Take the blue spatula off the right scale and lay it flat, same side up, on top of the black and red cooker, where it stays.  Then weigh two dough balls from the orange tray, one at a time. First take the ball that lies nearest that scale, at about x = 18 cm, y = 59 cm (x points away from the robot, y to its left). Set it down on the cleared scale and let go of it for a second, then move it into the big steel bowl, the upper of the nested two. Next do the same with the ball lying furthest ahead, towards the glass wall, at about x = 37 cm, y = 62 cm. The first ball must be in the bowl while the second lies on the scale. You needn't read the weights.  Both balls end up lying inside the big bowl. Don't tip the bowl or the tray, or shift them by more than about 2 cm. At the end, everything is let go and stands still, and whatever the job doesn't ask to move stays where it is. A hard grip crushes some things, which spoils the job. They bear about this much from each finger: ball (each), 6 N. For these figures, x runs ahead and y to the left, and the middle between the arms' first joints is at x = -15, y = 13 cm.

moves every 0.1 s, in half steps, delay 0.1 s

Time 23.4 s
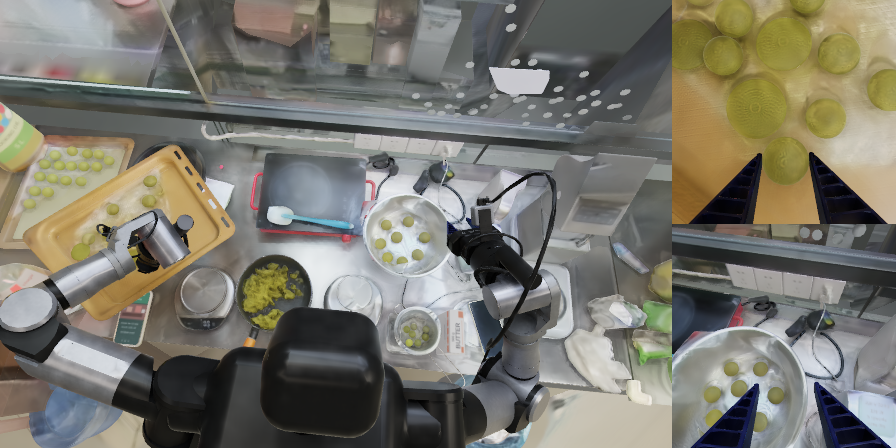C570 R573725333486560579598500518049e591725235 L368762323450585514527500596040e367673266

L500500500500500500495
L500500500500500500495
L500500500500500500495
L500500500500500500495
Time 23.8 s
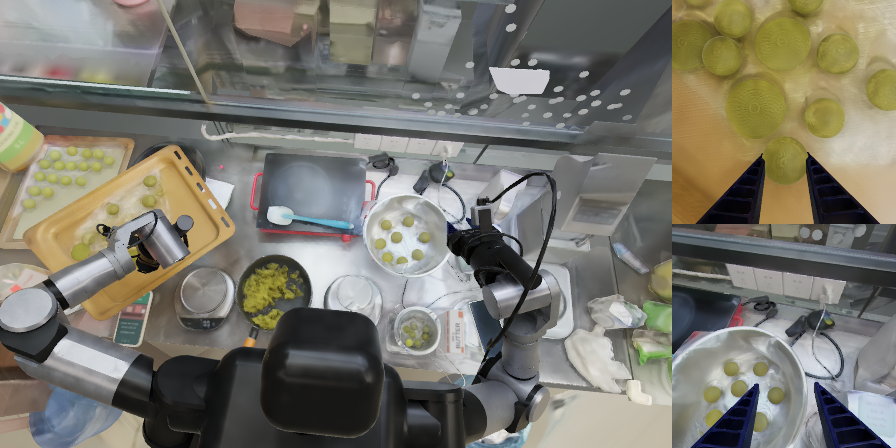C570 R573725333486560579598500518049e591725235 L368762323450585514527500596034e367673266

L500500500500500500495
hold
hold
hold
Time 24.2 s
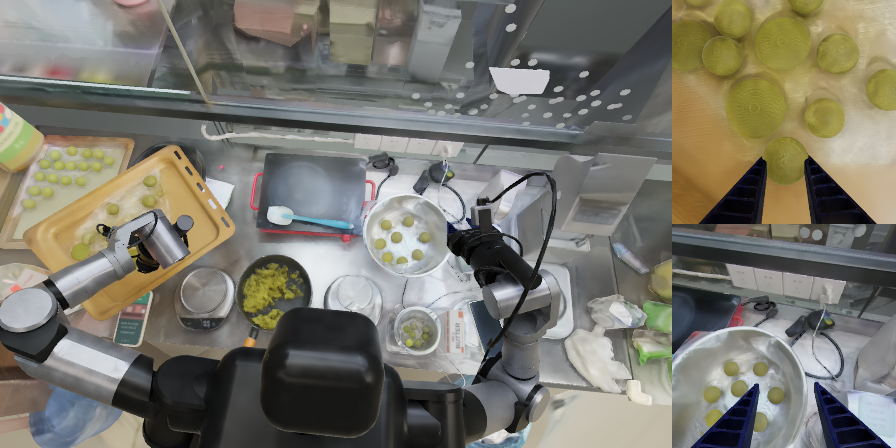C570 R573725333486560579598500518049e591725235 L368762323450585514527500596032e368672266

L508468502500500500508
L516436505
L541420520
L561424527
L580432534
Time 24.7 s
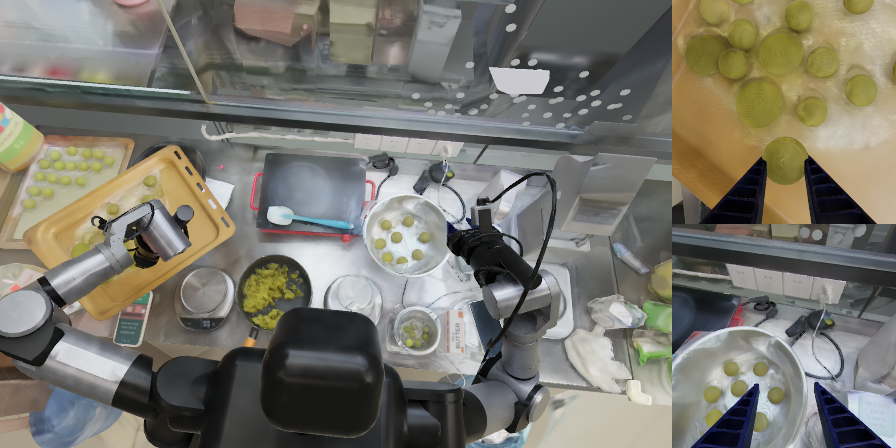C570 R573725333486560579598500518049e591725235 L375749324449585513527501596032e370670269

L582436536
L584438536
L582438534
L580440534e555474554
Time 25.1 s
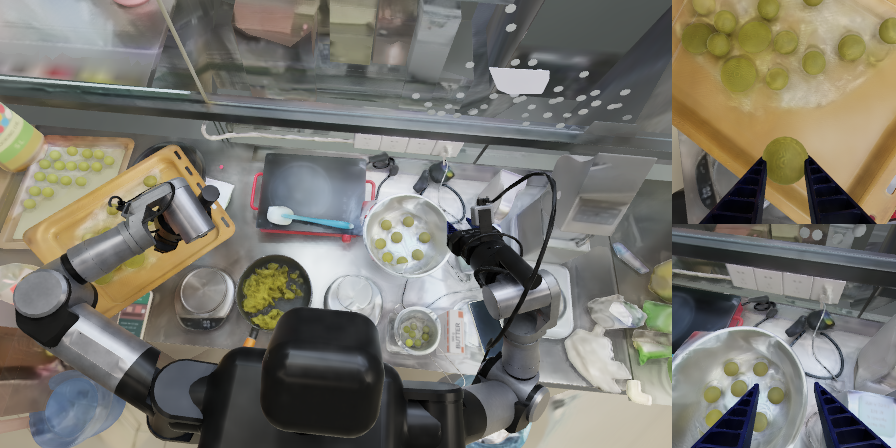C570 R573725333486560579598500518049e591725235 L391736331449585514527501596032e377670279

L578442532e560450545
L543464520
L512486509
hold
